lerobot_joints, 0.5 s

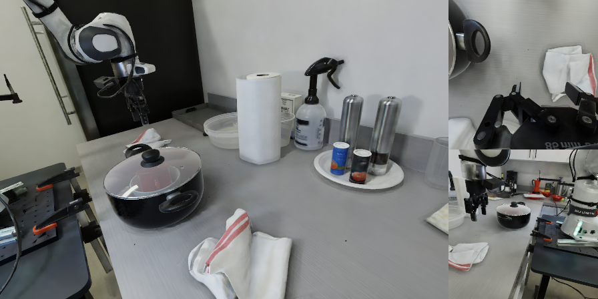R joints 29 12 -10 -141 2 153 14, 460 154 147, 0 0 -100, -4 100 0, 81. Camera 250 -668 387, 51 74 -43, 79 -60 -9
{"j1.pos": 28.7, "j2.pos": 12.1, "j3.pos": -10.1, "j4.pos": -140.6, "j5.pos": 1.9, "j6.pos": 152.5, "j7.pos": 14.4, "grip.pos": 92}

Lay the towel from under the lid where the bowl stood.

{"j1.pos": 32.3, "j2.pos": 24.2, "j3.pos": -6.0, "j4.pos": -127.2, "j5.pos": 2.9, "j6.pos": 151.7, "j7.pos": 17.4, "grip.pos": 97}
